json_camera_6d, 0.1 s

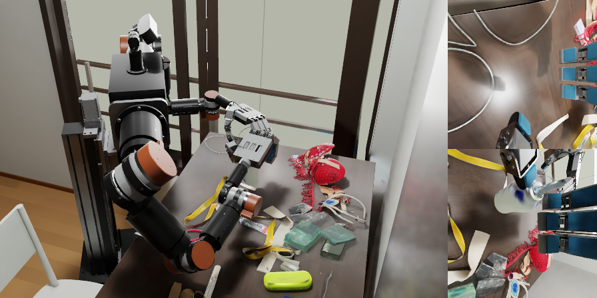R 107 33 1912, 14 57 81, -86 47 -18, 14, tips -98 -68 134, -93 -102 130, -59 -104 114, -35 -121 111. L 77 -26 2232, -11 91 40, 97 20 -17, 74, tips -102 55 141, -117 144 144, -89 158 142, -60 172 138. Camera 1316, 0 -83 -56
{"right": {"position": [0.107, 0.033, 1.912], "rotation": [0.483, 0.674, -0.560, -0.865, 0.467, -0.184], "gripper": 0.014, "thumb": [-0.098, -0.068, 0.134], "index": [-0.093, -0.102, 0.130], "middle": [-0.059, -0.104, 0.114], "ring": [-0.035, -0.121, 0.111]}, "left": {"position": [0.077, -0.026, 2.232], "rotation": [0.234, -0.363, 0.902, 0.965, 0.196, -0.172], "gripper": 0.074, "thumb": [-0.102, 0.055, 0.141], "index": [-0.117, 0.144, 0.144], "middle": [-0.089, 0.158, 0.142], "ring": [-0.060, 0.172, 0.138]}}

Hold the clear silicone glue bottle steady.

{"right": {"position": [0.105, 0.023, 1.922], "rotation": [0.486, 0.674, -0.557, -0.863, 0.470, -0.186], "gripper": 0.012, "thumb": [-0.098, -0.068, 0.134], "index": [-0.093, -0.102, 0.130], "middle": [-0.059, -0.104, 0.115], "ring": [-0.035, -0.121, 0.111]}, "left": {"position": [0.086, -0.007, 2.177], "rotation": [0.187, -0.232, 0.955, 0.958, 0.260, -0.124], "gripper": 0.094, "thumb": [-0.102, 0.052, 0.142], "index": [-0.123, 0.153, 0.144], "middle": [-0.094, 0.168, 0.142], "ring": [-0.065, 0.182, 0.139]}}
